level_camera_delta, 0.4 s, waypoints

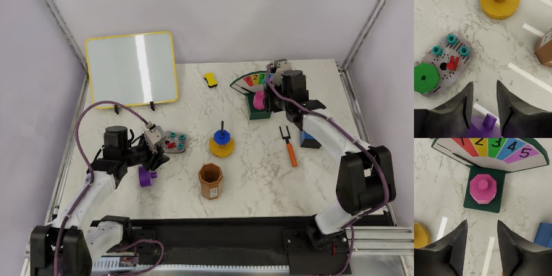R 196 797 603, -21 57 79, 97 0 26, 38. L -168 844 421, 71 50 49, 56 1 -83, 29. Camera 963, -3 87 50, 100 3 0

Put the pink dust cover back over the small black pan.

R506496479500501500499 L500500500500500500501
